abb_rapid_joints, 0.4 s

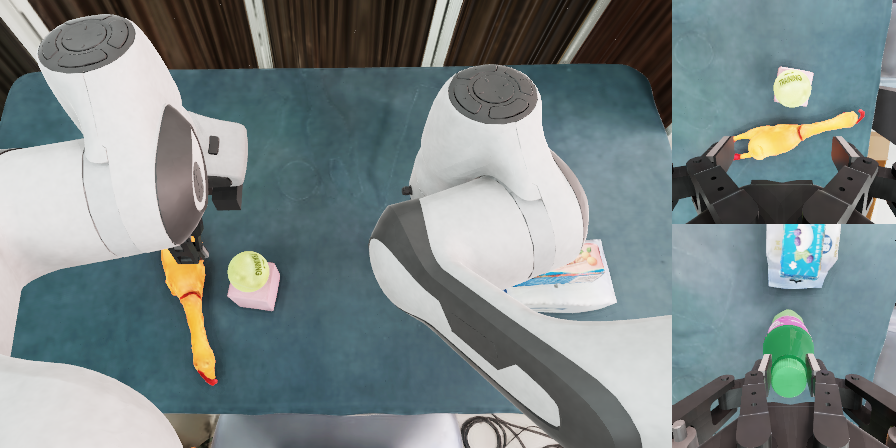R joints 32 -17 -9 -146 -4 130 57, 396 -90 229, 1 0 -100, -98 -22 -1, 30. L joints 38 -37 -40 -147 -25 115 55, 383 213 276, 0 0 -100, -100 -9 0, 85. Camera 133 11 875, 39 4 -92, 7 -100 -1
T_ROB_R: MoveAbsJ [31.5,-16.9,-9.5,-146.2,-3.6,129.8,57.3], vmax, fine, tool0;
T_ROB_R: g_MoveTo 30.2;
T_ROB_L: MoveAbsJ [38.2,-37.1,-40.5,-147.4,-25.4,115.3,55.4], vmax, fine, tool0;
T_ROB_L: g_MoveTo 85.0;

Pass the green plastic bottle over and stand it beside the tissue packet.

T_ROB_R: MoveAbsJ [31.5,-16.8,-9.2,-146.0,-4.0,129.6,57.8], vmax, fine, tool0;
T_ROB_R: g_MoveTo 62.3;
T_ROB_L: MoveAbsJ [38.3,-37.1,-40.5,-147.5,-25.5,115.3,55.4], vmax, fine, tool0;
T_ROB_L: g_MoveTo 84.5;
